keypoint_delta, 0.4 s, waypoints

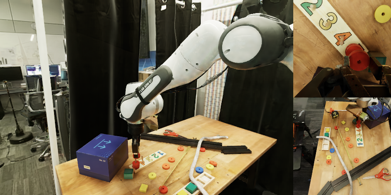R -58 450 692, 0 100 0, -2 0 -100, 35. Camera 537, -1 24 97, 100 2 0

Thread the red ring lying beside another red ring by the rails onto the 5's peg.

R498506502500500490500500510
